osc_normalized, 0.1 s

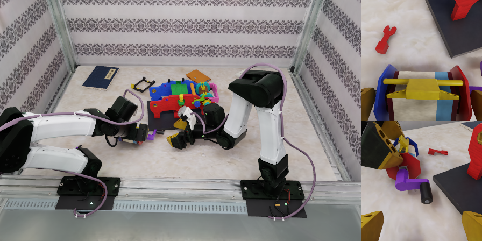R 214 31 51, 24 92 -30, 96 -28 -9, 77. L 211 191 62, 67 -12 -73, -20 -98 -1, 92. Camera -534 -14 820, 73 2 -69, 2 -100 0

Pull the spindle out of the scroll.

[-0.003, 0.013, -0.008, 0.004, -0.010, 0.016, -0.66, 0.000, 0.000, 0.000, 0.000, 0.000, 0.000, -0.99]
